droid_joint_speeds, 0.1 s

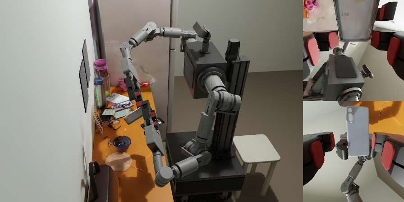R joints 6 89 145 49 14 52 14, 442 206 338, -11 90 -42, -35 -43 -83, 106. L joints -105 -71 67 -72 -122 112 -33, 371 237 315, 4 -95 31, 30 31 90, 63. Camera 493 1561 1273, -8 -82 -56, -99 10 0

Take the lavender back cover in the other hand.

[0.00, 0.00, 0.00, 0.00, 0.00, 0.00, 0.00, 0.00, 0.01, -0.07, -0.03, 0.08, -0.06, 0.00, 0.04, 0.51]
